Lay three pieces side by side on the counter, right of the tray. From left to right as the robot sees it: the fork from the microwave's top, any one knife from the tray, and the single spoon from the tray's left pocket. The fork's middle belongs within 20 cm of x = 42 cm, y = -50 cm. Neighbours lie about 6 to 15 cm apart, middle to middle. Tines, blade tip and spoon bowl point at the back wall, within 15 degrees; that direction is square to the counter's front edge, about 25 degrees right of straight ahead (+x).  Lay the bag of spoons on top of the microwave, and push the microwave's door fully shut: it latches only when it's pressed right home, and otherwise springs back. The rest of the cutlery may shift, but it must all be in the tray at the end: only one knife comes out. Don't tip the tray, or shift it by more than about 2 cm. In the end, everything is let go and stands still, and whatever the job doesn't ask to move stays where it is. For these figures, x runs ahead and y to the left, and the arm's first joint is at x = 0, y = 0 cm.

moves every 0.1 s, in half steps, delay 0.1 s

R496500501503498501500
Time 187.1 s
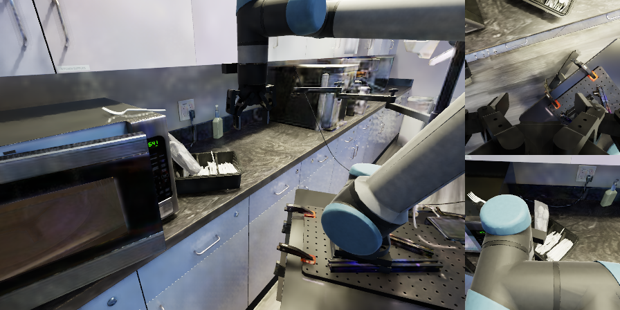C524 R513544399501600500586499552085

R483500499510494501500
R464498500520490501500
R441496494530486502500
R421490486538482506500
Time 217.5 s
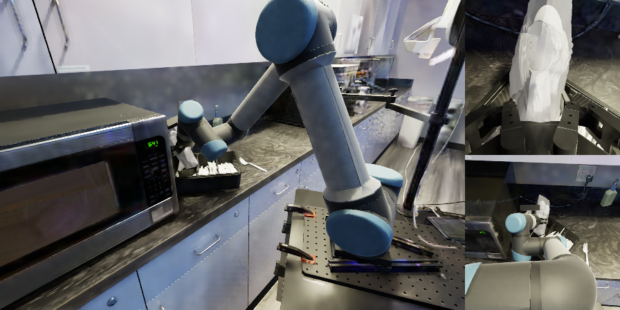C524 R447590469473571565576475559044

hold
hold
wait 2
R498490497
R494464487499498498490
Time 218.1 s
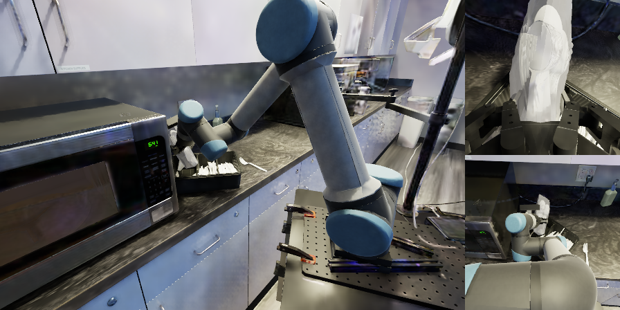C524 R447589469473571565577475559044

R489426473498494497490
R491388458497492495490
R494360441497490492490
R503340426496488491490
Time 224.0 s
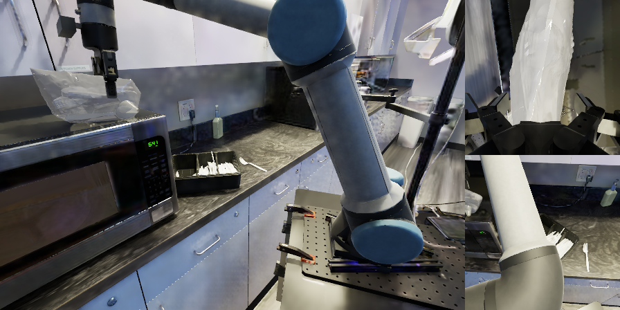C524 R420522394496599485434509575085

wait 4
R500488500
R500476500
R500478500
R498480501
R498478501
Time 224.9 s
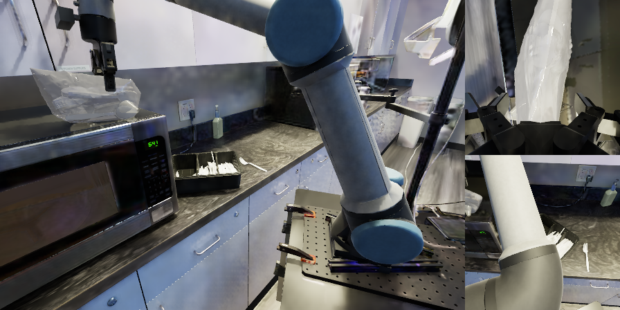C524 R420518394496599485434508575085

R498480501
R501482502
R502480503
R501484504
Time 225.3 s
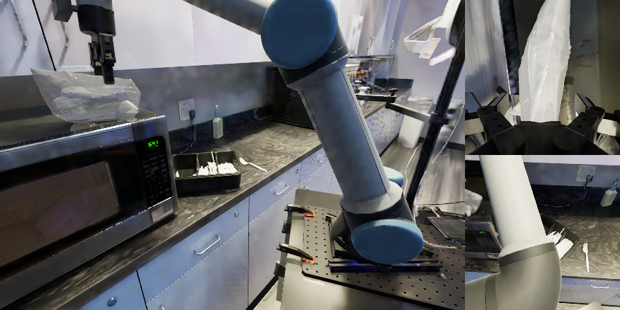C524 R420513394496599485434508575085

R506486508
R508486512
R508486512
R509486511
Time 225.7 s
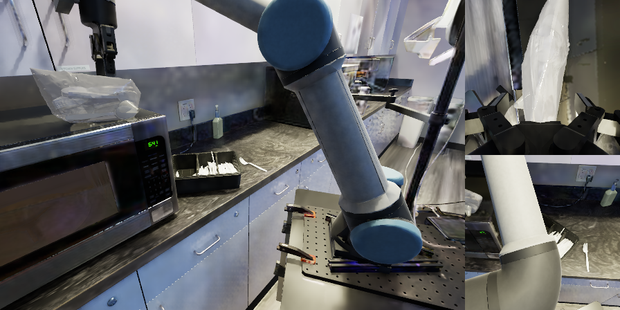C524 R422509396496599485434508575085

R513486513
R511488512
R512486514500500500471
R514484514500500500471
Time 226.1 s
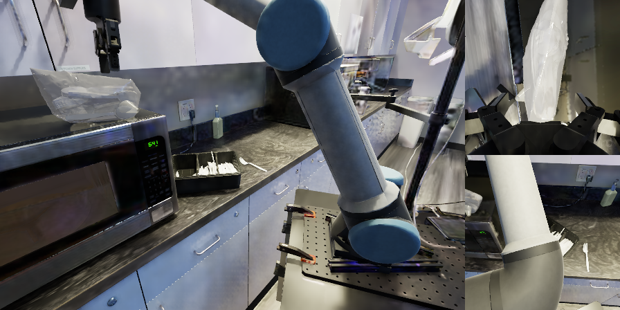C524 R424507398496599485434509575084

R514486514500500500474
R516486513500500500460
R517482515500500500465
R516484513500500500467
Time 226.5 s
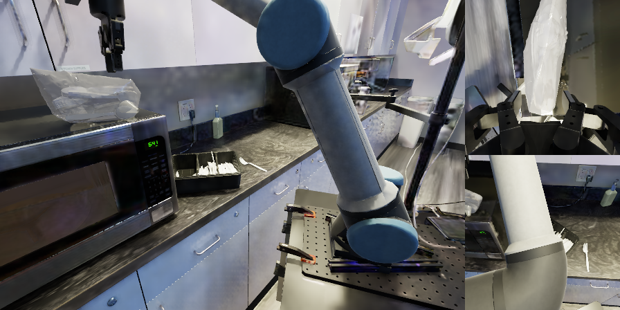C524 R426504400496599485434509575047

R509490506500500500482
hold
hold
hold
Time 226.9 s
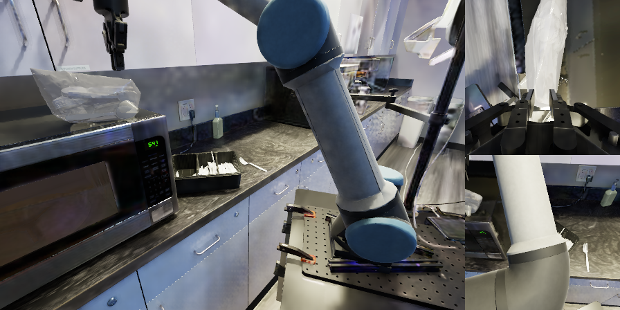C524 R428503401496599485434509575021

hold
R507500507501498502500
R527504525503490501500
R557508549506480501500
R586514568507472500500
R609520576508466502500
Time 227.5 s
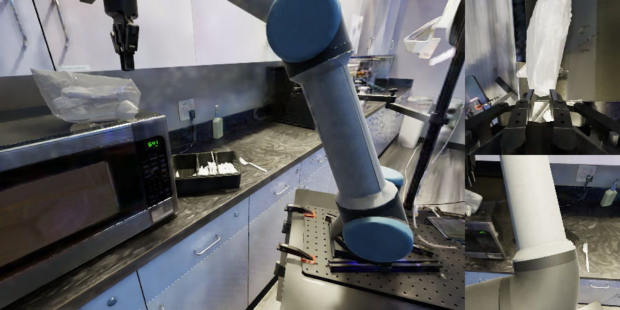C524 R434504407497599487429507570021

R622528575509464499500
R625536565509464499500
R617540549506468498500
R595536535504474499500
